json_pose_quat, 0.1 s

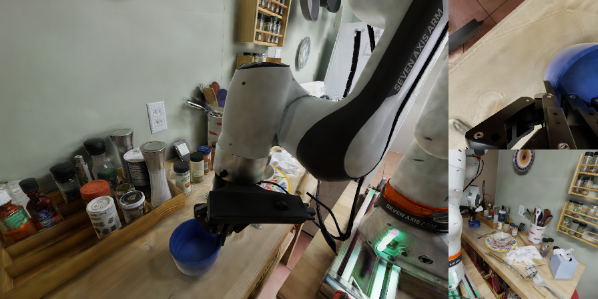R 265 388 65, 6 15 -99, 56 81 16, 7. Camera 88 566 408, 63 -63 -46, -69 -72 4
{"arm": {"position": [0.265, 0.388, 0.065], "rotation": [0.005, 0.295, 0.952, 0.081], "gripper": 0.007}}

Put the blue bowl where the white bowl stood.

{"arm": {"position": [0.262, 0.365, 0.051], "rotation": [0.027, 0.289, 0.953, 0.088], "gripper": 0.000}}
